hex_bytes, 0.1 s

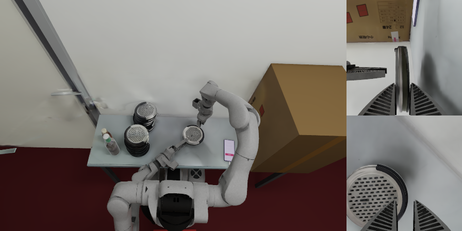R 221 1170 655, 0 100 0, 74 0 67, 29. L 116 1234 556, 75 4 67, -3 100 -2, 24. Camera 1295, 2 85 53, 100 -3 0

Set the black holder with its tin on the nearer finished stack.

800800800800800800BF97D47F37A2800800800EC8
